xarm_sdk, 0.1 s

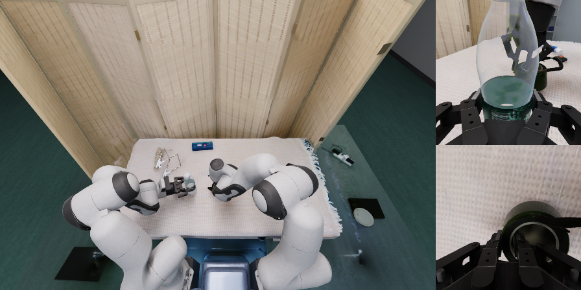R 484 42 67, 19 3 -98, -97 -16 -19, 16. L 451 212 105, 35 -90 -26, -93 -36 0, 59. Camera -43 0 1138, 62 3 -79, 2 -100 -3
right.set_servo_cartesian([483.9, 41.8, 67.5, -169.2, -0.1, -80.9])
right.set_gripper_position(158)
left.set_servo_cartesian([450.7, 212.1, 104.9, -180.0, -74.9, -69.0])
left.set_gripper_position(589)

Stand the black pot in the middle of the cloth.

right.set_servo_cartesian([492.0, 49.6, 55.8, -169.2, 0.2, -79.7])
right.set_gripper_position(3)
left.set_servo_cartesian([450.8, 212.2, 104.6, -179.9, -75.0, -69.1])
left.set_gripper_position(195)
